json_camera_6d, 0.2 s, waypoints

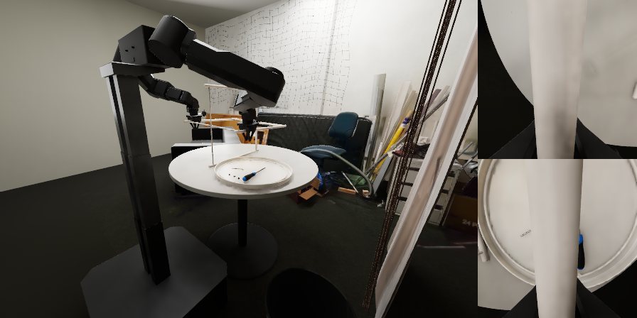R 52 -110 1002, 5 91 40, 75 23 -62, 20. L -306 -220 1290, 3 92 38, 76 23 -61, 24. Camera 409, 0 -95 -31
{"right": {"position": [0.052, -0.110, 1.002], "rotation": [0.659, -0.335, 0.674, 0.751, 0.230, -0.620], "gripper": 0.020}, "left": {"position": [-0.306, -0.220, 1.290], "rotation": [0.651, -0.310, 0.692, 0.758, 0.226, -0.612], "gripper": 0.024}}

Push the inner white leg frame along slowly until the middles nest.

{"right": {"position": [0.044, -0.068, 0.992], "rotation": [0.672, -0.269, 0.690, 0.740, 0.212, -0.638], "gripper": 0.020}, "left": {"position": [-0.322, -0.204, 1.286], "rotation": [0.654, -0.262, 0.709, 0.756, 0.258, -0.602], "gripper": 0.024}}
